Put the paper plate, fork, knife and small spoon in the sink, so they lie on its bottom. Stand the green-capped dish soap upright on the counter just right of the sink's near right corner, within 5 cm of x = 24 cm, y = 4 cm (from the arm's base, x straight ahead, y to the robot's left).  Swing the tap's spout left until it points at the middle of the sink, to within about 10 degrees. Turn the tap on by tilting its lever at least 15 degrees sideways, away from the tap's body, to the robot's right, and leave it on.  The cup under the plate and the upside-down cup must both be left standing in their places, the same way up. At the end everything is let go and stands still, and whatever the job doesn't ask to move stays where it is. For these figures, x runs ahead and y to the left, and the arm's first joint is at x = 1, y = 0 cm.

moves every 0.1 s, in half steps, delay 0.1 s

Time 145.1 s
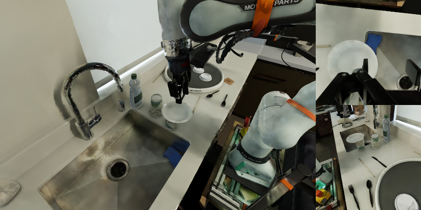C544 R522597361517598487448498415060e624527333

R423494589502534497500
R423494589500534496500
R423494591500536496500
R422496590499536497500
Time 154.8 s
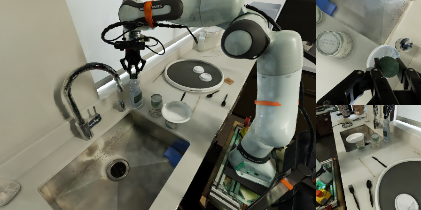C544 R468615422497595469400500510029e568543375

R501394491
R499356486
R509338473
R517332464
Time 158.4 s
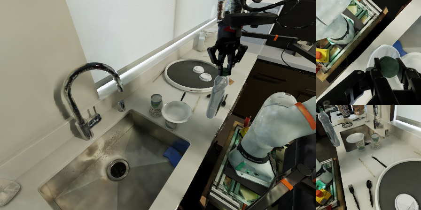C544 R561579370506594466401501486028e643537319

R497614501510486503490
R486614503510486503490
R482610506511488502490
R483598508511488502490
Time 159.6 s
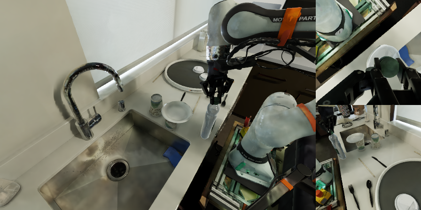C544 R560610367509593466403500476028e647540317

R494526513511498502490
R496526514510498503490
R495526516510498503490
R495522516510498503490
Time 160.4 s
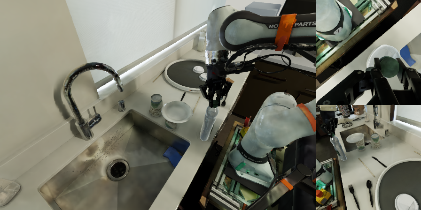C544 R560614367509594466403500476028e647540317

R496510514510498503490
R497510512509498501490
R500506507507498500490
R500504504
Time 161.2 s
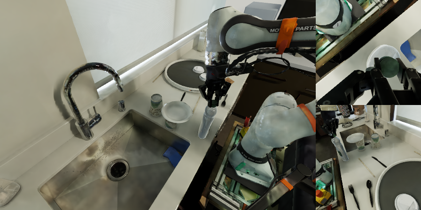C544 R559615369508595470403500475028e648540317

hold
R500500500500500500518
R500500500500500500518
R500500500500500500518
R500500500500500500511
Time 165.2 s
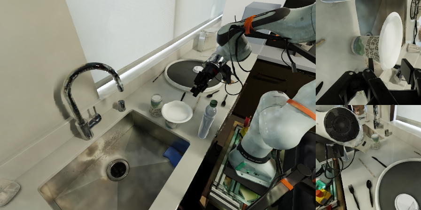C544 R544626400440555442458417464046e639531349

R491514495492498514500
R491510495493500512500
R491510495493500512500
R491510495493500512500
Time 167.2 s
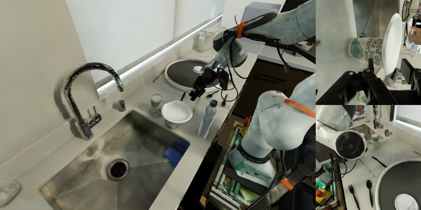C544 R542630398437547438466412467046e633529355

R485510482
R472518469
R470522465
R468530464
R468534469
R470532472505502499500
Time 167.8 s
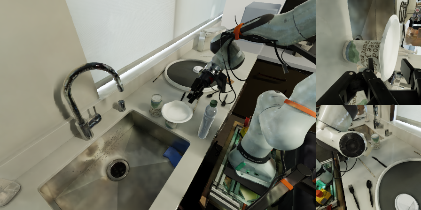C544 R538631394437545436467411469046e633529356

R475532475505502499500
R481528481505502499500
R483526485507504497500
R483524485507504497500
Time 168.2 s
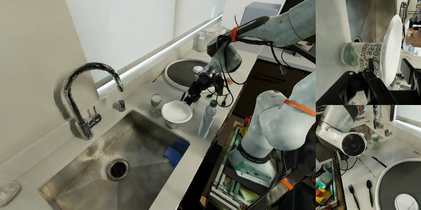C544 R535633391438545436468411469046e631529357

R483524485507504497500
R483522482505504499500
R486522484505502499500
R490520489505502499500
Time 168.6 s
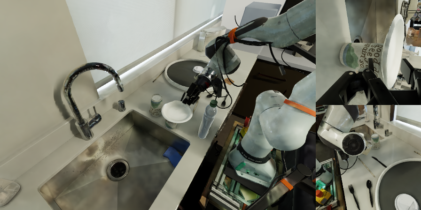C544 R533635389437545436468411469046e631528357

R494518494507502497500
R496516495505504496500
R498514496505504496500
R498514496505504496500
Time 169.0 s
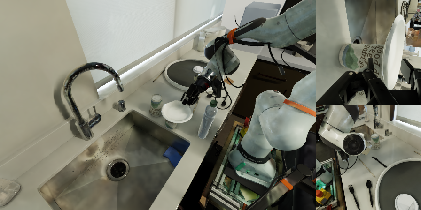C544 R532635389437545436468411468046e630528357

R498510496
R499504497
hold
R502496501
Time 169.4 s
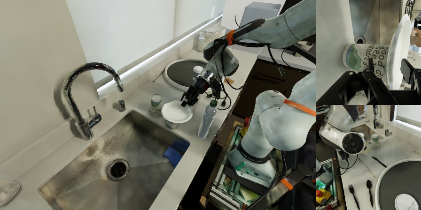C544 R532638388438548438466412467046e630528357

R502494501
R500494500
R501494498
R499496497
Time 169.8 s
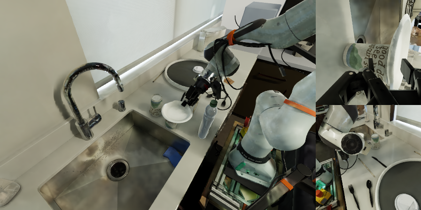C544 R532637389437547438466412467046e630528357

hold
hold
hold
hold
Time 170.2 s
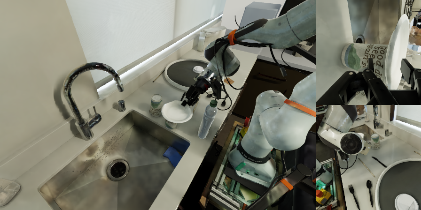C544 R532637388437547438466412467046e631529356

hold
R502502501500498500460
R502502501500498500460
R502502501500498500460
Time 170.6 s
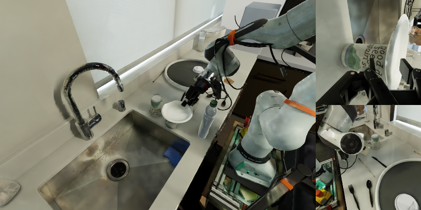C544 R532637388437547438466412468038e631529356

R502502501500498500467
R502502501500498500478
R502502501500498500488
R502502501500498500493
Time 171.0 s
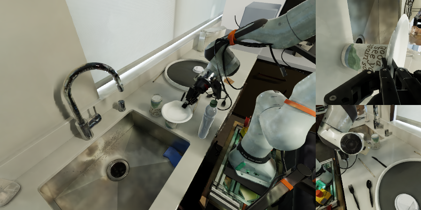C544 R532637388437547438466412468007e631529356

R502502501500498500493
R502502501500498500493
hold
hold
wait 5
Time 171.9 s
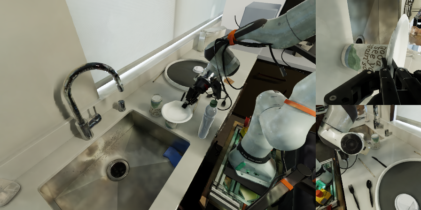C544 R532637388437547438466412468007e631528357

hold
hold
hold
hold
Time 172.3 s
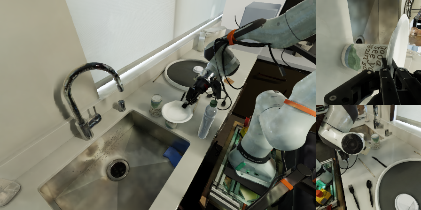C544 R532637388437547438466412467007e630528357

hold
R500472500
R498442499
R480404479505498496493
R460370454506498494493
R448372436507498492493
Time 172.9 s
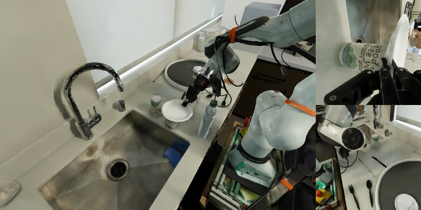C544 R531632388440549437466413465007e633529355

R446388427510498492493
R447420426511500490493
R445446429512500488493
R440470429514502488493
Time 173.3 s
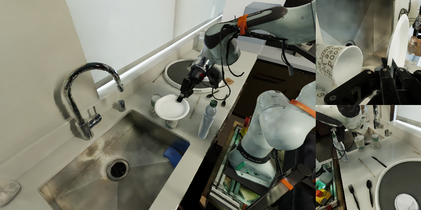C544 R523617378445554436465416459007e640531349

R435484426513500489493
R430496422512502488493
R427502423511502490493
R428514426510504492493
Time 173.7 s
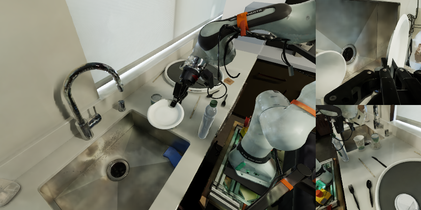C544 R514616367452562438463421451007e639531348

R429524429510504492493
R429532431507504492493
R428536433507506492493
R429538436507506492493
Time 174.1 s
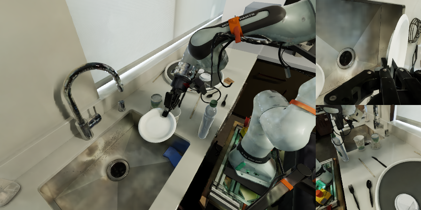C544 R506620356457567439462426445007e634529349

R428540437507506492493
R427542439506506494493
R427544439503508495493
R429548440503508495493
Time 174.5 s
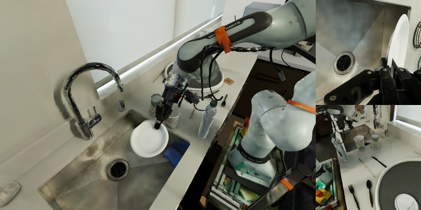C544 R498627346460570441461429441007e624526350

R430552441504508498493
R431556444503508499493
R433558445502506501493
R436562447501506503493
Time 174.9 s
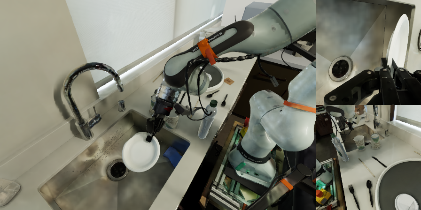C544 R490635336462572442459431441007e611525350

R437564450502508504493
R437566450502508504493
R440566449503508502493
R440568449503508502493
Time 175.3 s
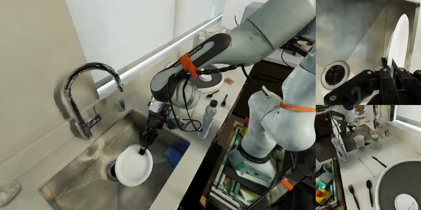C544 R483645327462572441459430441007e598526348

R440568452503508502493
R442570453502508501493
R442572453502508501493
R444574454503508502493
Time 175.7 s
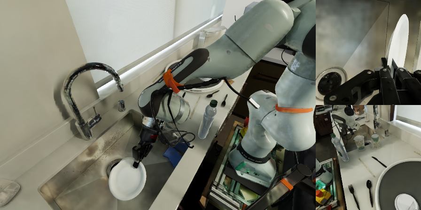C544 R477655319463572441459431441007e584529345

R444576454502508504493
R445576455503508502493
R447578456503508502493
R448578459503508502493
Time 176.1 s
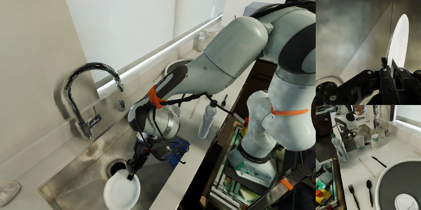C544 R471667312463572441460430441007e571534341

R451578458502510501493
R453580462502510501493
R455582463502510501493
R461582472503510502493
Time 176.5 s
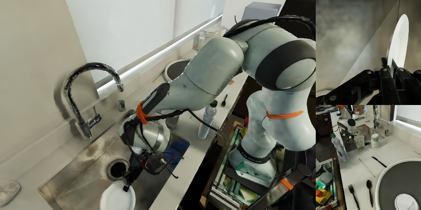C544 R466679305463572441460430441007e560542338

R466576479503510502493
R472564485503510502493
R477550491502508501493
R482536496502508501493
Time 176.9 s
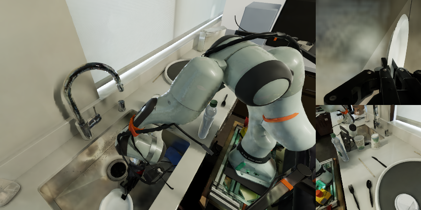C544 R463691301462572441460430440007e551550335

R485526498502510501493
R488516497502510501493
R489512498502510501493
R490508497502510501493
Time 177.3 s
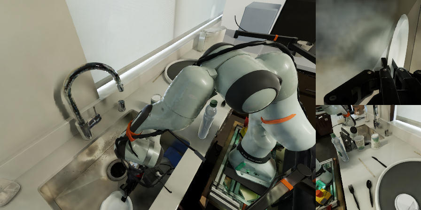C544 R462698301462572442460431440007e547554334

R490508497500508500493
R492504498500508500493
R492502498500508500493
R495502497500508500493
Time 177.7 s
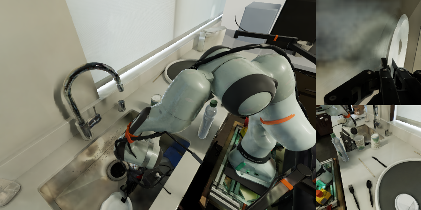C544 R461700301462572442460431440007e545556334

R497502498500510500493
R498502499500510500493
R498500499500508500493
R498500499501508498493
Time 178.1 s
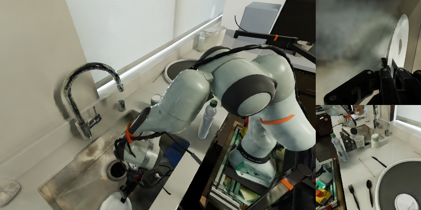C544 R461700301461572442461430440007e545556334

R498500499501508498493
R500500500501508498529
R500500500501508498529
R499500502501506498528
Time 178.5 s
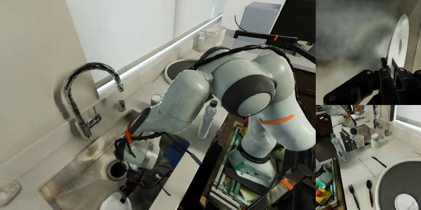C544 R461700301461572443459430441013e545556334

R497494501500504500518
R493490503499502502509
R495490504
R498492503
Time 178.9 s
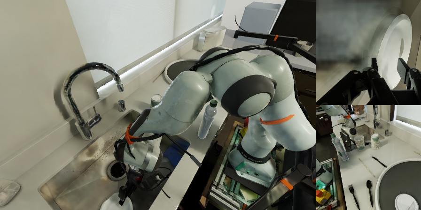C544 R461701301460572444458431441036e545557334

R502494501
R503494499
R502494497
R502494497
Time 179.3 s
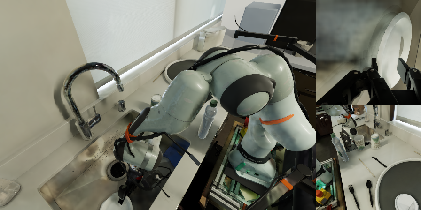C544 R460701301460572444458431441036e545556335

R504494498
R519488523
R536482548
R547440566501502498500
R553400574501504498500
R552366581503512495500
R554346584506520490500
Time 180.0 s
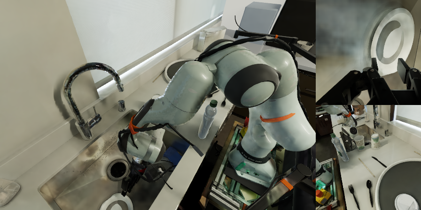C544 R463695310458573446457432441036e550551338

R548382560505518489500
R550388563507522488500
R553396574508526484500
R557394595511532478500
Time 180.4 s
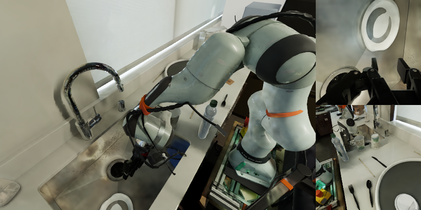C544 R466676320455576453450435443036e564538341

R556384604511536478500
R558378608510540480500
R561376607510542480500
R567380609508542479500
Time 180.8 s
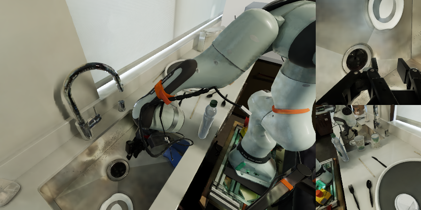C544 R471658338455584469434445448036e583529345

R571386611506542478500
R576392614506544478500
R581398613503544476500
R582418597500540477500
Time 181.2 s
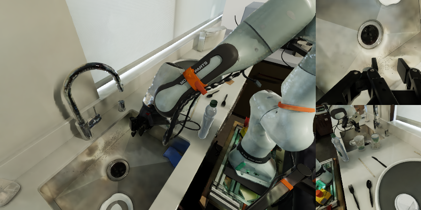C544 R477640357457588482421454460036e601525347

R577434582499534478500
R572452570501530479500
R570464566501528479500
R569472568502528478500
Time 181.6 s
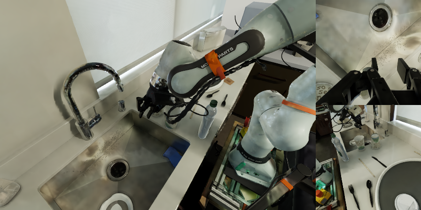C544 R485630368460591489414458470036e613525346

R571476569502528478500
R573480572501528479500
R572482574499526478500
R574488575499526478500
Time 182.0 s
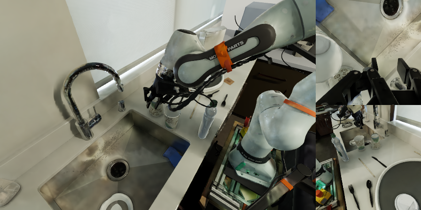C544 R493626379465593494409464480036e620525343

R574492578499526478500
R574500578498526480500
R575506581498526480500
R575514581498526480500
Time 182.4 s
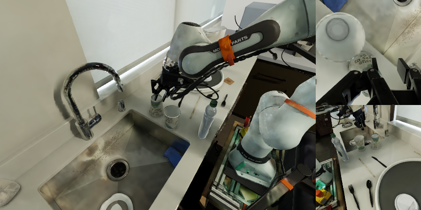C544 R502624391470595498405470489036e622526340

R574522578498526480500
R573530577498526480500
R572536574496526479500
R572546574496526479500
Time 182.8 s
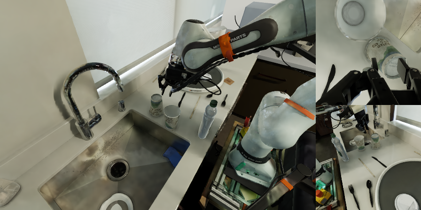C544 R511626402475597501403475499036e622526340

R571554576496526479500
R569560575495526478500
R566564576495526478500
R562566575495524481500
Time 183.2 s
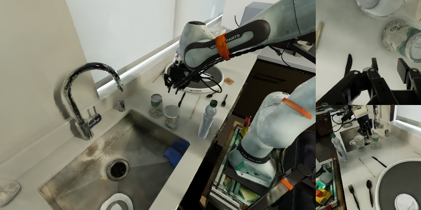C544 R520632412481598503402481509036e619525341

R558566578495524481500
R553564579497526482500
R551566582497526482500
R548568583497526482500
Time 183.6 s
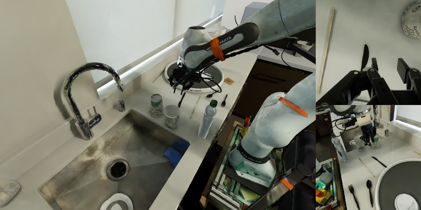C544 R529639421487599502403487519036e614525345

R544568581497524482500
R534554567498520485500
R529550560499518486500
R526544553499516486500
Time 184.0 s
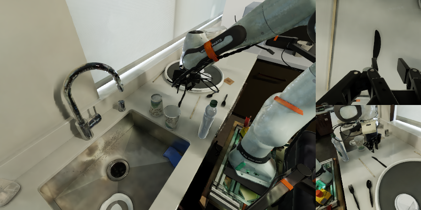C544 R535647430492600501404492527036e608525351

R526540549499516486500
R524536545500514488500
R523532540500512488500
R520528536499512490500
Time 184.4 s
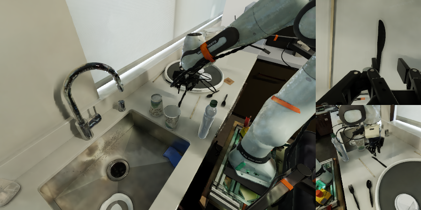C544 R537651435495600500405495532036e604525355

R520526533499510490500
R518524532501510491500
R519524530501510491500
R519526530501510491500
